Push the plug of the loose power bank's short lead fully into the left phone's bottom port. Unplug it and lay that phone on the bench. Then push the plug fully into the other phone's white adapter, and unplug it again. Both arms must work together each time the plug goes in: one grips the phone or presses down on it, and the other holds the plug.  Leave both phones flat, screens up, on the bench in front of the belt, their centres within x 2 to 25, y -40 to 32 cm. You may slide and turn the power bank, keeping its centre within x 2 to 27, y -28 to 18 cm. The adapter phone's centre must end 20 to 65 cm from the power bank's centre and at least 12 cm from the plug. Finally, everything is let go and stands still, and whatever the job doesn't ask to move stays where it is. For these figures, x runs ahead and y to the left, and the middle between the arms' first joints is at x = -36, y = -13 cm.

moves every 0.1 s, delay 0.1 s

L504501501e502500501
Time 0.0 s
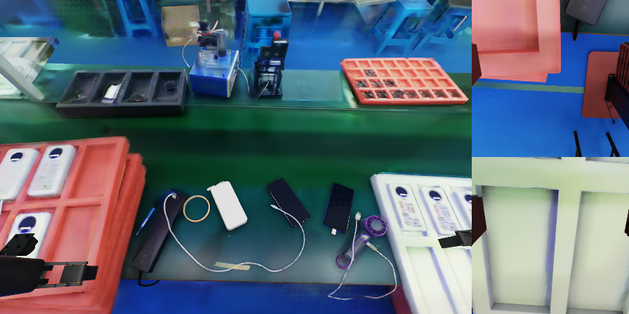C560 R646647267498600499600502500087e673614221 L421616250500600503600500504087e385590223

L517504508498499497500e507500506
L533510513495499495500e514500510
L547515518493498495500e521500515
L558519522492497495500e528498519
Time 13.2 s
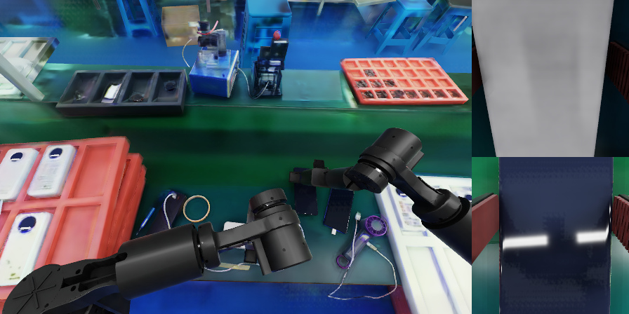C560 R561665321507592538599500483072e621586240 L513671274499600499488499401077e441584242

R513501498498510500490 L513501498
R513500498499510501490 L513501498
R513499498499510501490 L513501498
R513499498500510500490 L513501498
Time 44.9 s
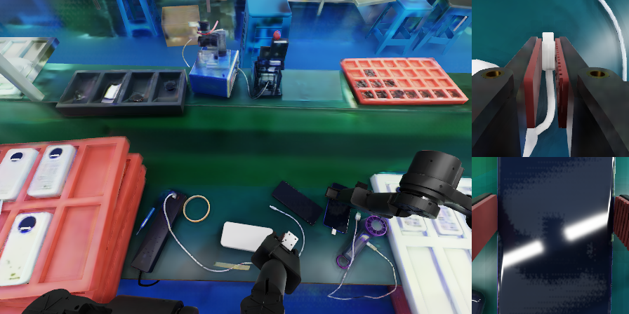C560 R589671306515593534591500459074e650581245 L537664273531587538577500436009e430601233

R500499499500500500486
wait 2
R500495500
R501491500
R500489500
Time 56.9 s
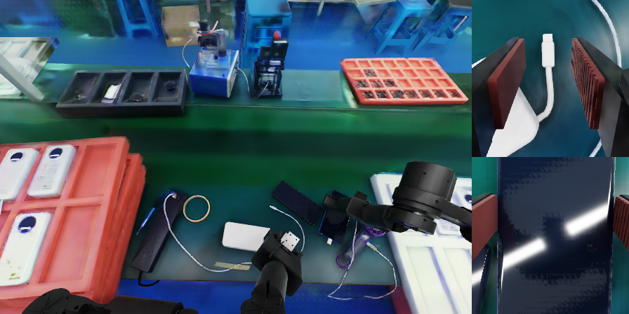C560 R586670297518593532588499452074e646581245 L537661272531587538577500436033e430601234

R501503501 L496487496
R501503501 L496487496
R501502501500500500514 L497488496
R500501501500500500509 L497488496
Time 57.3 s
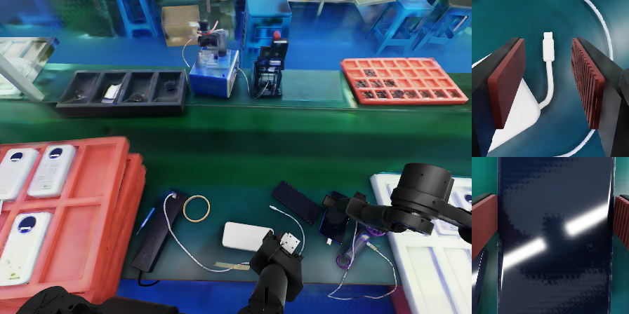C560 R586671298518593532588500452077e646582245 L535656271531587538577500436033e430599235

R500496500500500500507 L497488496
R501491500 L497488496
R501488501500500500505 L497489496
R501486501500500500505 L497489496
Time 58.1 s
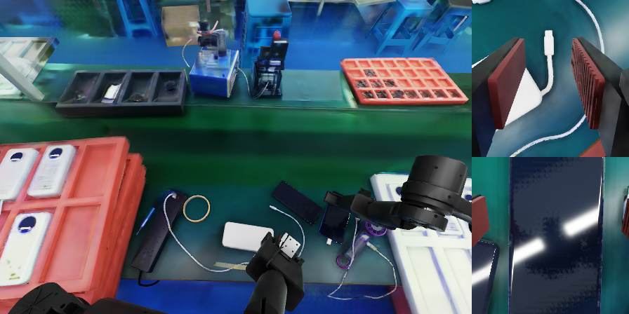C560 R586663298518593532588500452084e646579246 L533650269531587538577500436033e430597236

R501492501
R501493501
R500494501
R500494500
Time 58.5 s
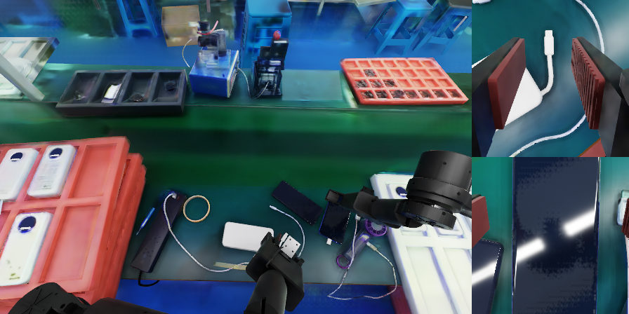C560 R586661298518593532588500452084e646577246 L533650269531587538577500436033e430597236

R500494500
R501495501
R501496501
R501496501
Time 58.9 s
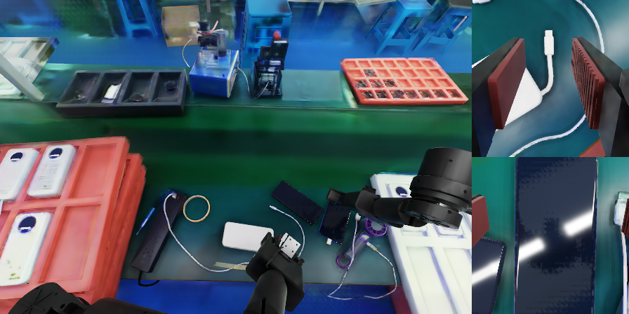C560 R586659298518593532588500452084e646576246 L533650269531587538577500436033e430598236

R500496501 Le502505497
R500497501 Le502506497
R501498500
R501498500
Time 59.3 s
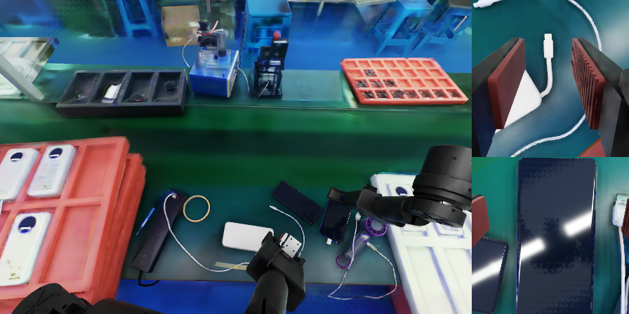C560 R586658298518593532588500453084e646576246 L534649269532587538577500436033e430598235

R501497501
R500497501
R500497501
R500497500
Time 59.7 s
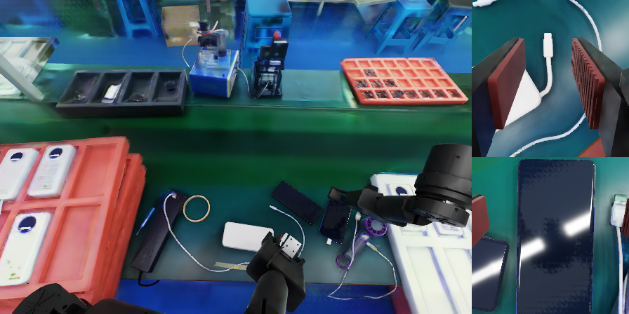C560 R586656298518593532588500452084e646575247 L534649269532587538577500436033e430598235

R501498500
R501498500
R501497501
R501497501
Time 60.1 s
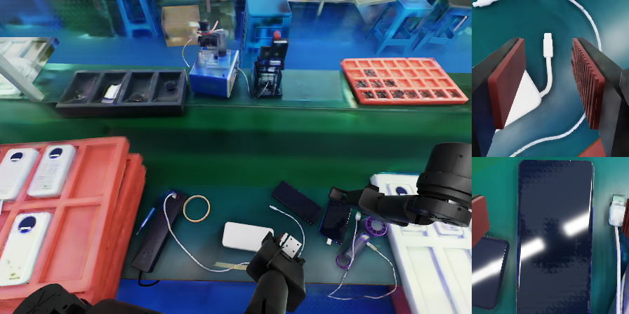C560 R586655298518593532588500452085e646575247 L534649269532587538577500436033e430598235

R500497501
hold
Le502504497
Le501504497
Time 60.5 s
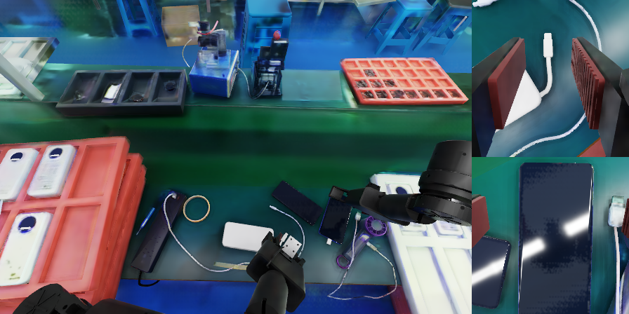C560 R586655298518593532588500452085e646575247 L534649269532587538577500436033e430599235

hold
hold
hold
hold
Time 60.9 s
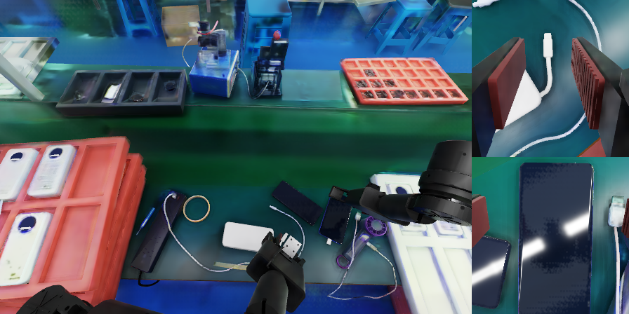C560 R586655298518593532588500452085e646575247 L534649269532587538577500436033e431599235

hold
hold
hold
hold
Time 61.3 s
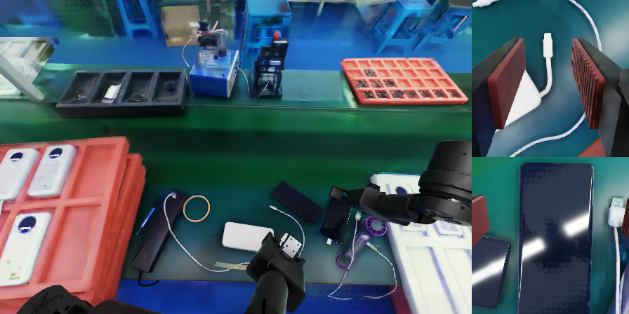C560 R586655298518593532588500452085e646575247 L534649269532587538577500436033e431599235

hold
hold
hold
hold
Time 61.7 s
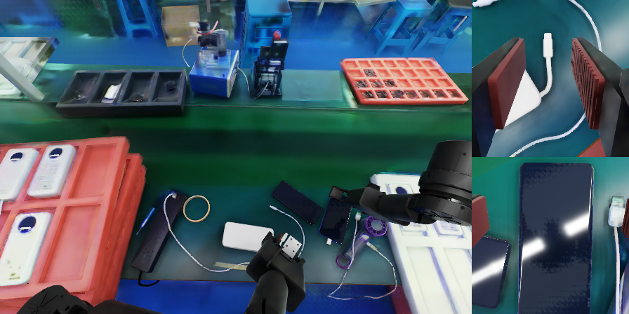C560 R586655298518593532588500452085e646575247 L534649269532587538577500436033e431599235

hold
hold
hold
hold
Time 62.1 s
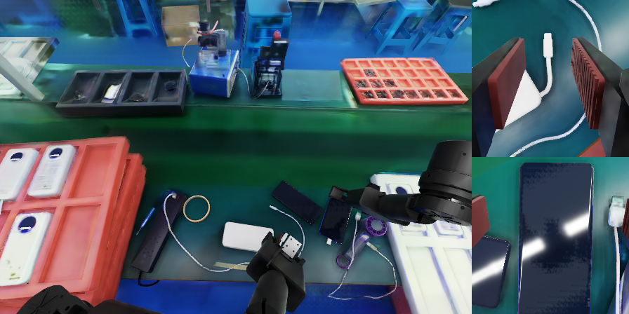C560 R586655298518593532588500452085e646575247 L534649269532587538577500436033e431599235

done
